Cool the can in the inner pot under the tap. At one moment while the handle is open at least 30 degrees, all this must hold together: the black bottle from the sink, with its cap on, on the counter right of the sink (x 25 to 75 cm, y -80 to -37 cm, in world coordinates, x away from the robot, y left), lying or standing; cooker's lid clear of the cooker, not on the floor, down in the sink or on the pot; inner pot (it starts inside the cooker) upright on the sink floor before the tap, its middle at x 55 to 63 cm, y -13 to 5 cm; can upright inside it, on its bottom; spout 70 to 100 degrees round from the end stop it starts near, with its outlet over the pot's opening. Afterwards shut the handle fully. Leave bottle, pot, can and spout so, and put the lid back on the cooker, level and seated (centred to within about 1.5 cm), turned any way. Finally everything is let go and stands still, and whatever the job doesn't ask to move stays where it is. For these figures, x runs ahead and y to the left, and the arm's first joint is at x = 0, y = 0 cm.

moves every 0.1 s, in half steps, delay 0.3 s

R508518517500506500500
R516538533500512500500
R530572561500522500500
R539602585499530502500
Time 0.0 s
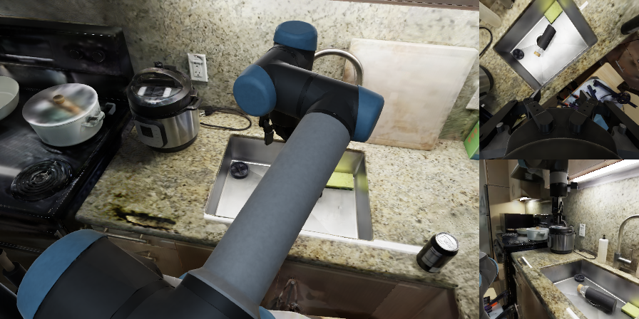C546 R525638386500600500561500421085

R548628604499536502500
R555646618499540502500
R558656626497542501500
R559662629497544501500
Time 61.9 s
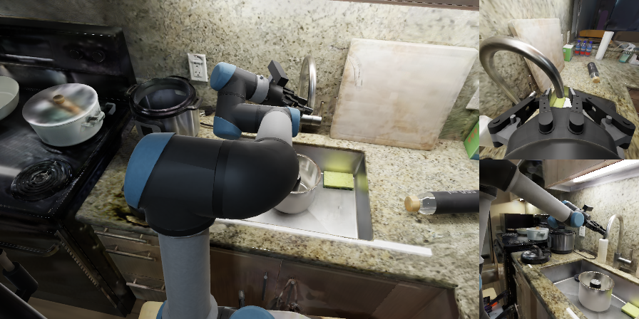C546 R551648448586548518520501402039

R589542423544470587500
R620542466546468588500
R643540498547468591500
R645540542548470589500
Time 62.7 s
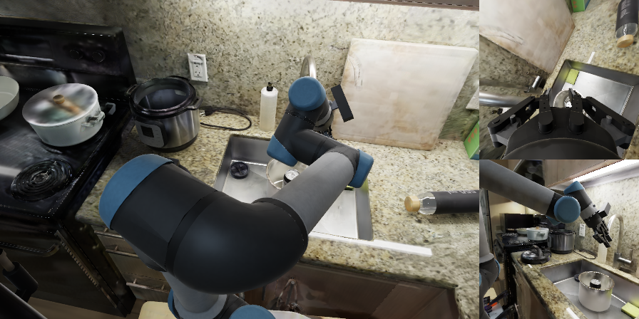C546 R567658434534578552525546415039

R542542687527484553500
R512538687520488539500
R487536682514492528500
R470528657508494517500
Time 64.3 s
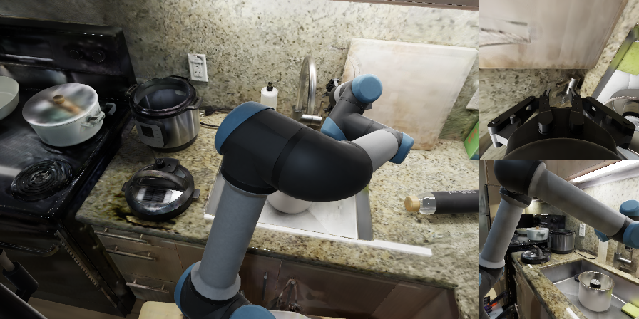C546 R576668481491568572508573432039

R501514513
R499530528
R498544545
R495554555
R495552555
R495548550
R496534538
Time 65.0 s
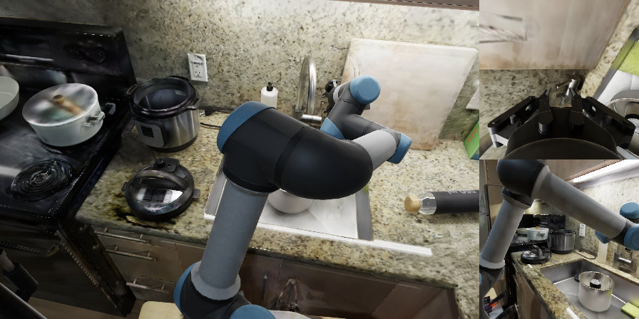C546 R576670483491568572508573432039

R498522525
R496520498
R497524477
R494528460
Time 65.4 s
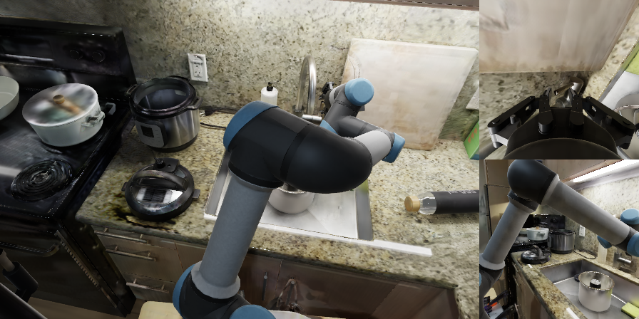C546 R576677490491568572508573432039

R491532446
R492534440
R492540435
R493544438
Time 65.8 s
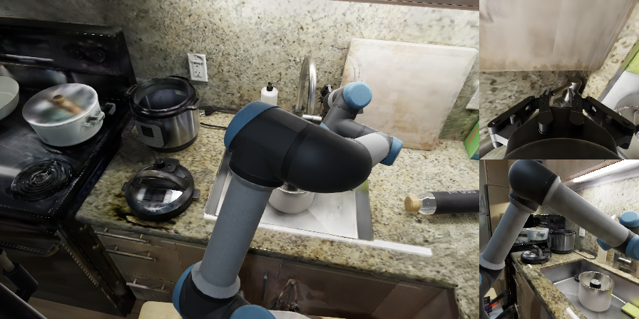C546 R575679488491568573509573432039

R494546438
R497536453
R499526467
R501516478
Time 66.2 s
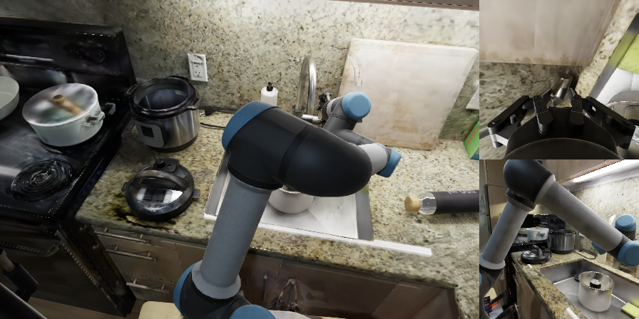C546 R573683482490568573509573433039

R501508487
R503504493
R503500497
R504498500
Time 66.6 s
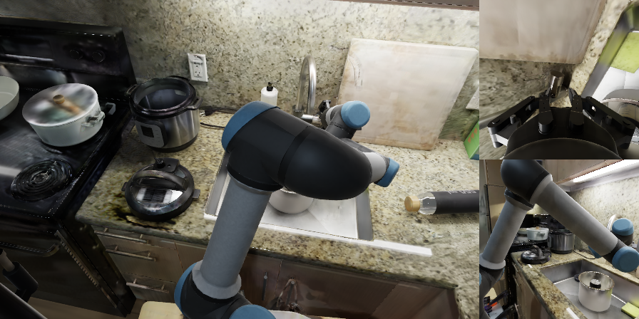C546 R573686478491568573509573432039

R504496502
R503496503
R500496504
R500496504
